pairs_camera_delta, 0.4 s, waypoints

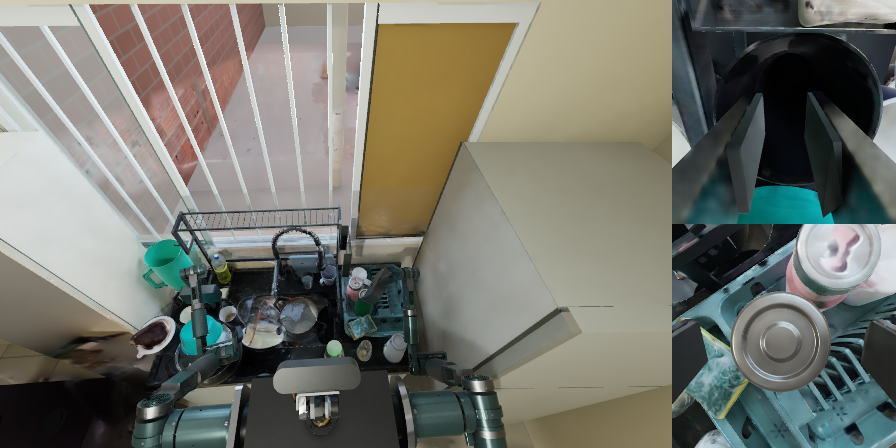R 145 316 1292, -33 44 83, 51 -66 55, 80. L -594 387 1316, 4 66 75, 100 -7 1, 20. Camera 1544, 1 -65 -76

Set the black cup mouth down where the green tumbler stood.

L: position x=+2 y=+15 z=+16 rotation rx=-0.1 ry=+0.2 rz=-0.4 grip=-1
